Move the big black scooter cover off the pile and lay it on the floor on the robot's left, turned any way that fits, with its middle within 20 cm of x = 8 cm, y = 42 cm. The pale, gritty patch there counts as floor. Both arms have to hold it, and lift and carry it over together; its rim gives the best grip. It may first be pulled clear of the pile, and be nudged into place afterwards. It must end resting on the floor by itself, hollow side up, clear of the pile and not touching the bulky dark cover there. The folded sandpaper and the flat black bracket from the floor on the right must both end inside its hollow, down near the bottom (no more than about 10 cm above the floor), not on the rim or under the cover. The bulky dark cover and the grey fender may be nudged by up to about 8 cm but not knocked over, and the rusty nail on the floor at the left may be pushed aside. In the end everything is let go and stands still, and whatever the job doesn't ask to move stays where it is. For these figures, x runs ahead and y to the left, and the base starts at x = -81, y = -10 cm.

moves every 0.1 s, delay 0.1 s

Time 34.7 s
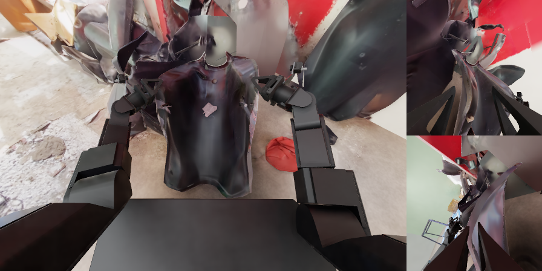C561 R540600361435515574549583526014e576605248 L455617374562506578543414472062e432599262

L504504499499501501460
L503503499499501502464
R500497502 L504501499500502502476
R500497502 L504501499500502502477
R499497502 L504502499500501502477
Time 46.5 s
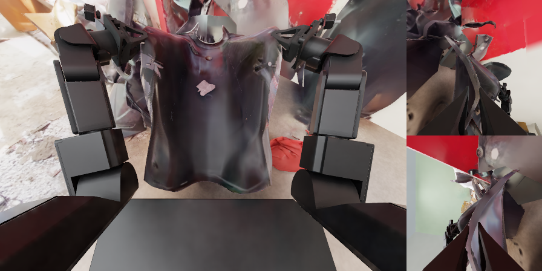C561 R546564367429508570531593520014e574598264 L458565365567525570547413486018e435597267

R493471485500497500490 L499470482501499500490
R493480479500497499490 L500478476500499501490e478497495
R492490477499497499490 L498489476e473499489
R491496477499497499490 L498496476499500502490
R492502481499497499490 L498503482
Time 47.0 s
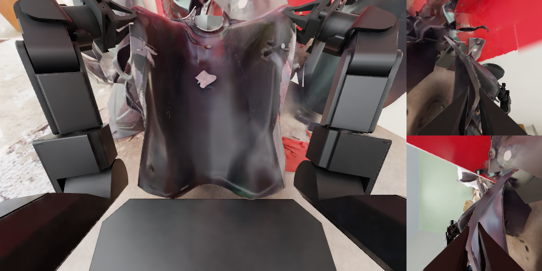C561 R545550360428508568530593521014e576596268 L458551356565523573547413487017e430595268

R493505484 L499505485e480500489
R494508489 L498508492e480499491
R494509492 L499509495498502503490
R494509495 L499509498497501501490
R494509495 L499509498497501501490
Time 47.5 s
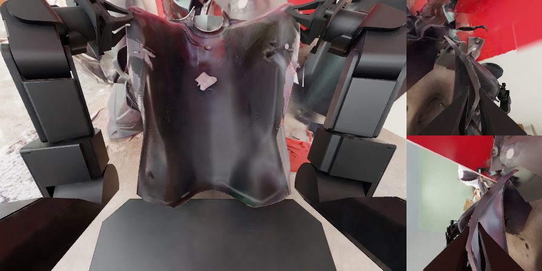C561 R545548357427508568530593521014e576596267 L458549352565523573546412487017e425594266

R494509495 L499508498
R494509495 L499508499
R494509495 L498508499
R494508495 L498508499
R494509495 L499508499
R494508495 L498508499
R494508495 L498508499
R494508495 L498508499
R494509495 L498508499
R494508495 L498508499 B499499506
R494508495 L498508499 B497498512
R494508495 L498508499 B495497517
R494508495 L498508499 B493496519
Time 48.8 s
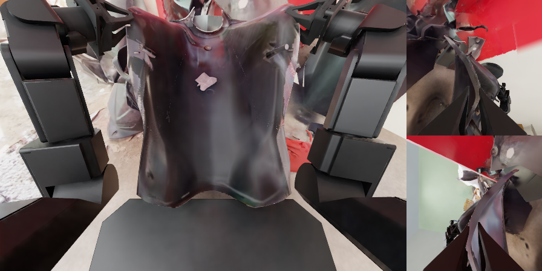C561 R545549357427508568530593521014e576596267 L458549352565524573546412487017e425594266

R494508495 L498508499 B492495520
R494508495 L498508499 B491494520
R494508495 L498508499 B491494520
R494509495 L498508499 B491494520
R494508495 L498508499 B492494520
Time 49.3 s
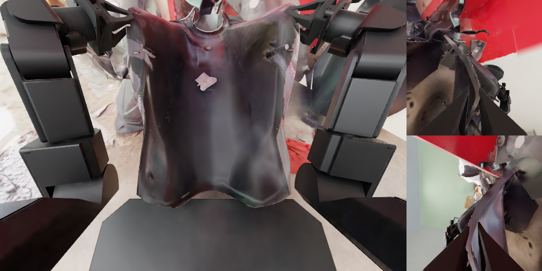C561 R545549357427508568530593521014e576596267 L458549352565524573546412487017e425594266

R494508495 L498508499 B492494520
R494508495 L498508499 B492494520
R494508495 L498508499 B491494520
R494508495 L498508499 B491495520
R494508495 L498508499 B491495520
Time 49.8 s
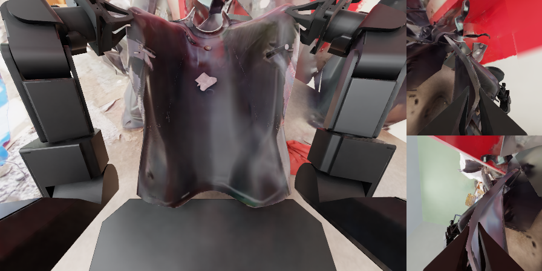C561 R545549357427508568530593521014e576596267 L458549352565524573546412487017e425594266

R494508495 L498508499 B492495520
R494508495 L498508499 B492494520
R494508495 L498508499 B492494520
R494508495 L498508499 B491494520
R494508495 L498508499 B491494520
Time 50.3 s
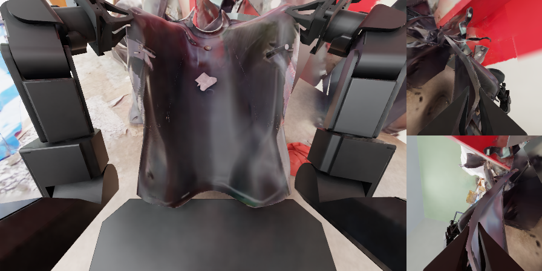C561 R545549357427508568530593521014e576596267 L458549352565524573546412487017e425594266

R494508495 L498508499 B491494520
R494508495 L498508499 B491494520
R494508495 L498508499 B492494520
R494508495 L498508499 B492495520
R494508495 L498508499 B492495520
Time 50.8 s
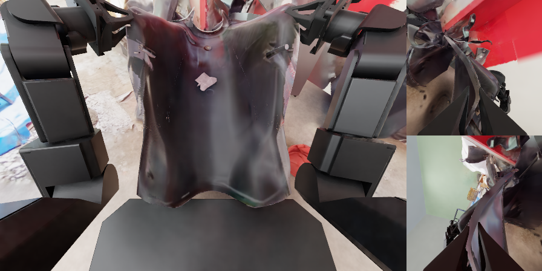C561 R545549357427508568530593521014e576596267 L458549352565524573546412487017e425594266

R494508495 L498508499 B491495520
R494508495 L498508499 B491494520
R494508495 L498508499 B491494520
R494508495 L498508499 B491494520
R494508495 L498508499 B492494520
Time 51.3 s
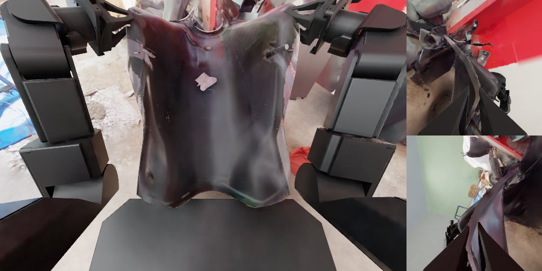C561 R545549357427508568530593521014e576596267 L458549352565524573546412487017e425594266

R494509495 L498508499 B492495520
R494508495 L498508499 B492495520
R494509495 L498508499 B491495520
R494508495 L498508499 B491494520
R494508495 L498508499 B491494520
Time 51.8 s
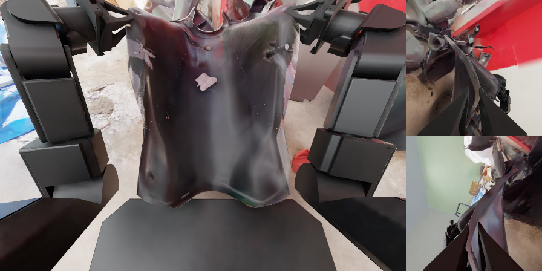C561 R545549357427508568530593521014e576596267 L458549352565524572546412487017e425594266

R494508495 L498508499 B491494520
R494508495 L498508499 B491495520
R494508495 L498508499 B492495520
R494508495 L498508499 B492495520
R494509495 L498508499 B492494520
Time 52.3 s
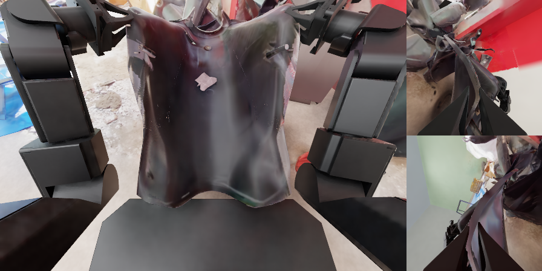C561 R545549357427508568530593521014e576596267 L458549352565524572546412487017e425594266

R494508495 L498508499 B491494520
R494508495 L498508499 B491494520
R494508495 L498508499 B491495520
R494508495 L498508499 B491495520
R494508495 L498508499 B491495520
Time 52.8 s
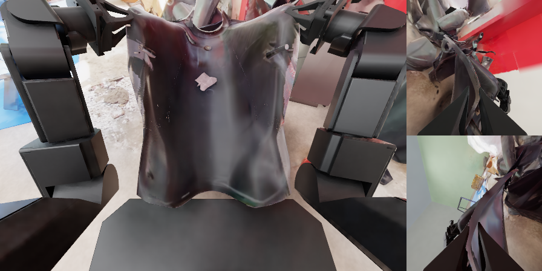C561 R545549357427508568530593521014e576596267 L458549352565524572546412487017e425594266

R494508495 L498508499 B491494520
R494508495 L498508499 B491494520
R494508495 L498508499 B492494520
R494508495 L498508499 B492495520
R494508495 L498508499 B492495520
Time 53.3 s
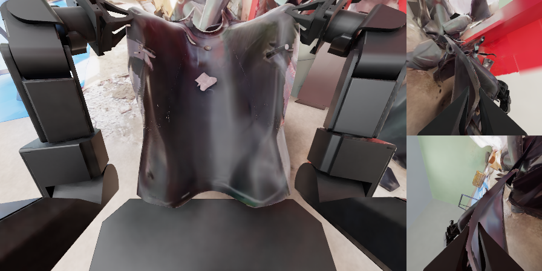C561 R545549357427508568530593521014e576596267 L458549352565524572546412487017e425594266

R494508495 L498508499 B491495520
R494508495 L498508499 B491495520
R494508495 L498508499 B491494520
R494508495 L498508499 B491494520
R494509495 L498508499 B491494520
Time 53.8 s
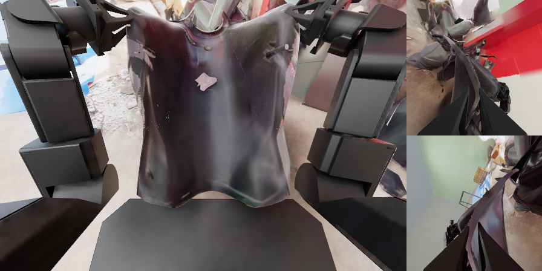C561 R545549357427508568530593521014e576596267 L458549352565524572546412487017e425594266

R494508495 L498508499 B491495520
R494508495 L498508499 B491495520
R494508495 L498508499 B491495520
R494508495 L498508499 B492495520
R494508495 L498508499 B492495521
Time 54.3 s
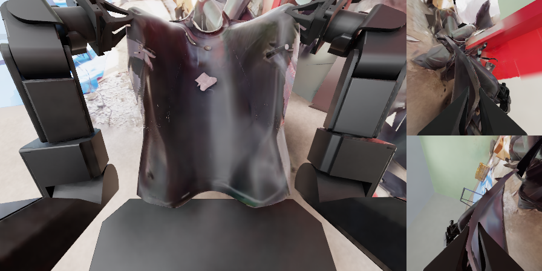C561 R545549357427508568530593521014e576596267 L458549352565524572546412487017e425594266

R494508495 L498508499 B492495520
R494508495 L498508499 B491495520
R494508495 L498508499 B491494520
R494508495 L498508499 B491494520
R494508495 L498508499 B491494520
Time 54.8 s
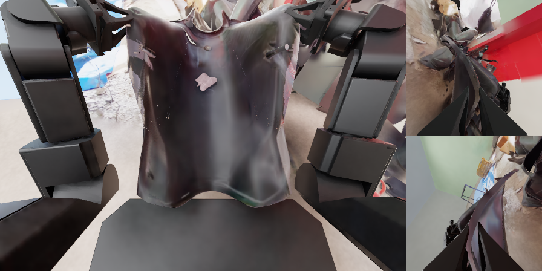C561 R545549357427508568530593521014e576596267 L458549352565524572546412487017e425594266

R494508495 L498508499 B491495520
R494508495 L498508499 B491495520
R494508495 L498508499 B491495520
R494508495 L498508499 B491495520
R494508495 L498508499 B491495520
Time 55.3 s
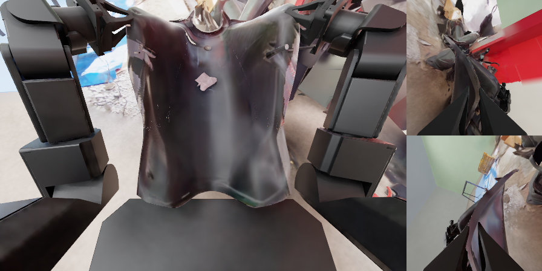C561 R545549357427508568530593521014e576596267 L458549352565524572546412487017e425594266

R494508495 L498508499 B491495520
R494508495 L498508499 B491495520
R494508495 L498508499 B492495520
R494508495 L498508499 B492495520
R494508495 L498508499 B492495520
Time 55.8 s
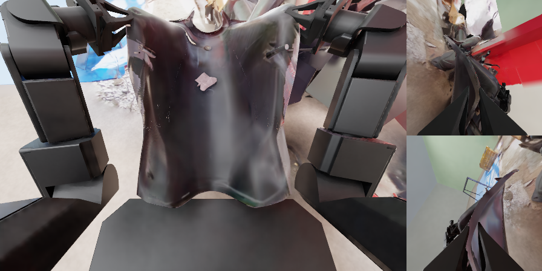C561 R545549357427508568530593521014e576596267 L458549352565524572546412487017e425594266

R494508495 L498508499 B491495520
R494508495 L498508499 B491495520
R494508495 L498508499 B491495520
R494508495 L498508499 B491495520
R494508495 L498508499 B491495520
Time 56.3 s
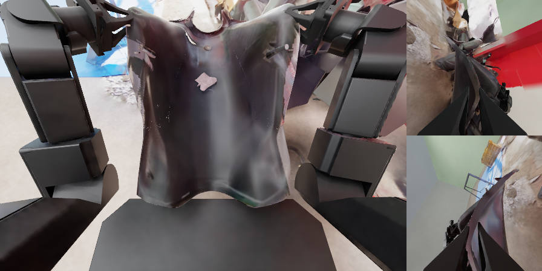C561 R545549357427508568530593521014e576596267 L458549352565524572546412487017e425594266

R494508495 L498508499 B491495520
R494508495 L498508499 B491495520
R494508495 L498508499 B491495520
R494508495 L498508499 B491495520
R494508495 L498508499 B491495520
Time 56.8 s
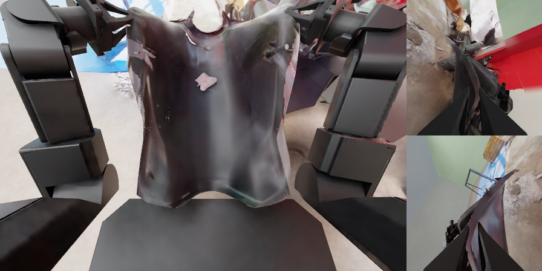C561 R545549357427508568530593521014e576596267 L458549352565524572546412487017e425594266

R494508495 L498508499 B491495520
R494508495 L498508499 B491495520
R494508495 L498508499 B491495520
R494508495 L498508499 B491495520
R494508495 L498508499 B492495520
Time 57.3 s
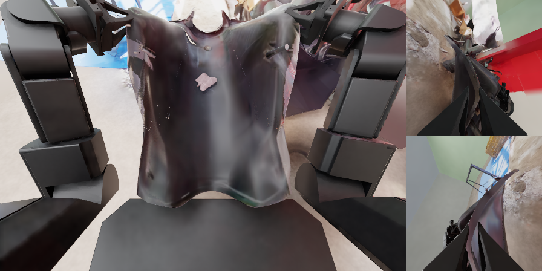C561 R545549357427508568530593521014e576596267 L458549352565524572546412487017e425594266

R494508495 L498508499 B492495520
R494508495 L498508499 B492495520
R494508495 L498508499 B491495520
R494508495 L498508499 B491495520
R494508495 L498508499 B493496514
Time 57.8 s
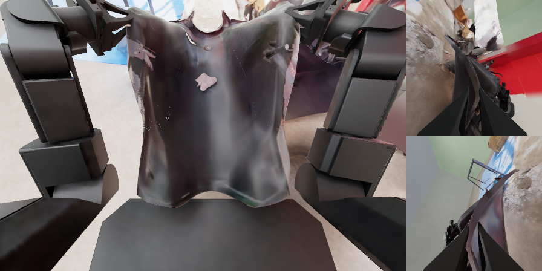C561 R545549357427508568530593521014e576596267 L458549352565524572546412487017e425594266

R494508495 L498508499 B495498509
R494508495 L498508499
R494508495 L498508499
R494508495 L498508499
R494508495 L498508499
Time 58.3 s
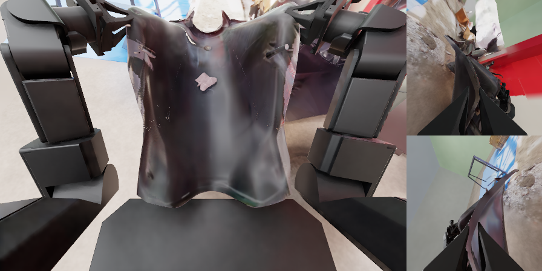C561 R545549357427508568530593521014e576596267 L458549352565524572546412487017e425594266

R494511498498499498490 L498511502
R494514501497500497490 L498513506497500501490
R494520506495500496490 L498519512495500501490
R494525511494500496490 L498522517494500501490e486494501
R495530519493500496490 L497525523493500501490e486492504
R493531523492499496490 L496526526493500502490
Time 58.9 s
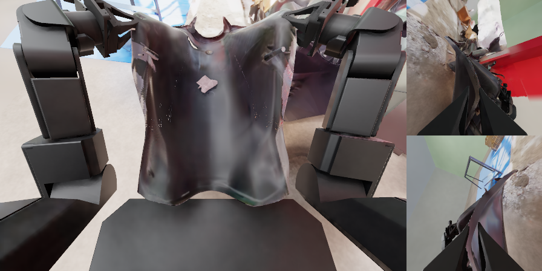C561 R545553360429513569534593516014e577596267 L459554356565527572547412490017e424594267

R494535527492499495490 L496531530493499501490
R495541529492500495490 L496537532493499501490
R495553527490500495490 L497548531492500500490
R496561525490500495490 L497554529491500500490
R496567521490499495490 L497559524491500499490
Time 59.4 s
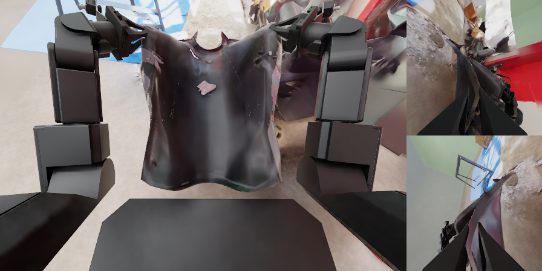C561 R545567373432523569539592508015e577593271 L458569370563533570550413497017e424591270

R496568518490500496490 L497560521492500499490
R496570513491500496490 L497561516493499499490
R496572509491500495490 L497562512493499499490
R496575502492500495490 L497565506494500499490
R495577497492500496490 L497568501494499499490
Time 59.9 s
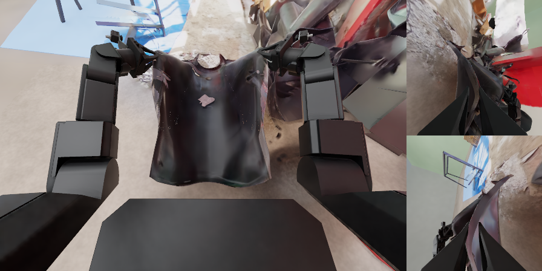C561 R545591381435531569544590501016e577593272 L458593379563538568551414502017e426592270

R496579493492500496490 L498568496494499499490
R496582489492500496490 L498569494494500499490
R495578488492499497490 L498564494495500499490
R496573487492499498490 L498558494495500499490
R496563488493499498490 L498548494496500499490
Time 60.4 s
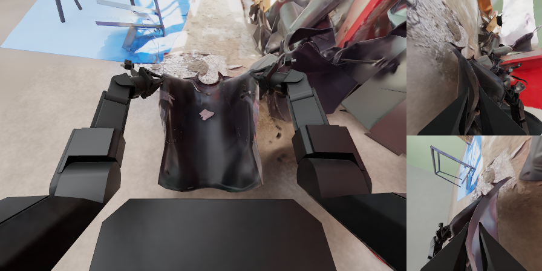C561 R545615382437535569548588499017e577593271 L458619380562540568551414504017e426593269

R497558489493499498490 L499541496496500499490
R497546491494499498490 L499528499
R497537493495499498490 L499520501
R497529493496499499490 L499512501
R497528492495499499490 L499512499
